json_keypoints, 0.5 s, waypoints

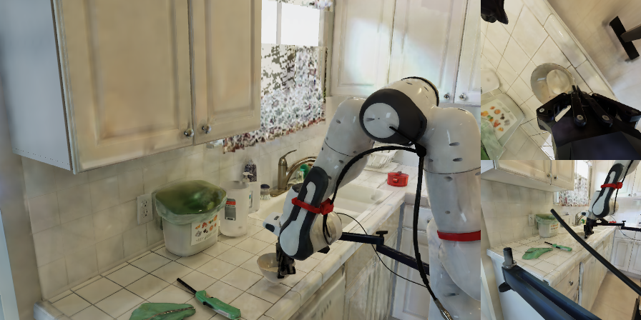R 499 -89 71, 29 -16 -94, -72 61 -33, 5. Camera -83 863 736, 60 -76 -25, -79 -62 0
{"arm": {"points": [463.8, -70.0, 184.7, 508.0, -96.6, 75.6, 489.9, -81.5, 67.4]}}

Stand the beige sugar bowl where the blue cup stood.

{"arm": {"points": [448.0, -72.3, 163.3, 490.4, -95.5, 53.0, 476.2, -83.0, 46.7]}}
